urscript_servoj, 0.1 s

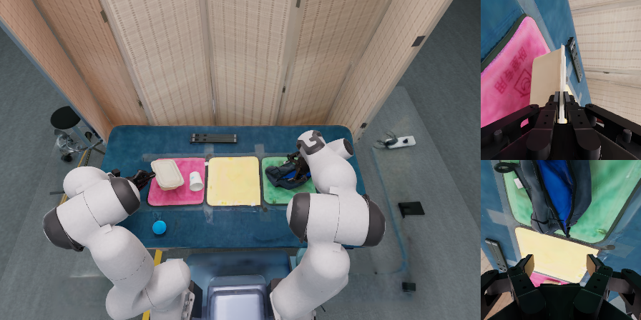R joints 27 7 -40 -134 51 128 -17, 510 -266 169, 15 53 -84, -96 -14 -26, 70. L joints 24 17 11 -137 -89 117 14, 513 389 132, 65 -61 -46, 34 -31 89, 6. Camera -93 -24 1251, 53 -1 -85, -1 -100 1
servoj([0.4632, 0.1267, -0.7027, -2.3448, 0.8955, 2.2423, -0.3017]) # right
rq_move(44) # right
servoj([0.4179, 0.2921, 0.1833, -2.3832, -1.5551, 2.0385, 0.2437]) # left
rq_move(237) # left

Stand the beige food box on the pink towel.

servoj([0.4296, 0.3588, 0.1837, -2.3635, -1.5780, 2.0240, 0.3005]) # left
rq_move(255) # left
